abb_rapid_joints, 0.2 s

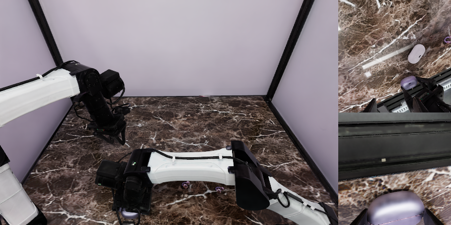R joints 85 148 134 -65 0 -97, 87 140 27, 2 21 -98, 4 98 21, 64. L joints -34 97 91 -80 13 -15, 240 190 180, -8 -24 -97, -32 -91 25, 44. Camera -179 13 651, 77 0 -64, 0 -100 -1
T_ROB_R: MoveAbsJ [84.9,147.8,134.4,-64.7,-0.3,-97.4], vmax, fine, tool0;
T_ROB_R: g_MoveTo 64.4;
T_ROB_L: MoveAbsJ [-34.2,96.6,91.1,-80.5,13.4,-15.4], vmax, fine, tool0;
T_ROB_L: g_MoveTo 43.7;

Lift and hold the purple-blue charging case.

T_ROB_R: MoveAbsJ [84.3,136.6,118.5,-58.4,-0.3,-98.1], vmax, fine, tool0;
T_ROB_R: g_MoveTo 58.5;
T_ROB_L: g_MoveTo 44.0;
